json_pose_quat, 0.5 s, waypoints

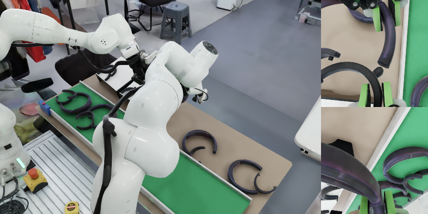R 581 -69 231, -17 44 -88, -91 -42 -4, 14. L 578 34 253, 11 -53 -84, -97 -23 2, 13. Camera -104 -720 1051, 52 52 -67, 71 -71 0
{"right": {"position": [0.581, -0.069, 0.231], "rotation": [0.147, -0.821, 0.516, 0.195], "gripper": 0.014}, "left": {"position": [0.578, 0.034, 0.253], "rotation": [0.180, 0.755, -0.593, 0.215], "gripper": 0.013}}

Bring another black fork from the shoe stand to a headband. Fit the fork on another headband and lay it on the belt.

{"right": {"rotation": [0.150, -0.820, 0.517, 0.197], "gripper": 0.000}, "left": {"position": [0.577, 0.032, 0.252], "gripper": 0.026}}
